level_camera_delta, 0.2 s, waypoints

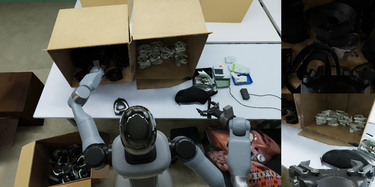R 394 1043 540, -38 57 73, 88 -3 48, 103. L -390 1221 997, -14 74 65, 98 0 21, 40. Camera 1303, -2 85 52, 100 2 0

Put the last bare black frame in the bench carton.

L496521502500499500485
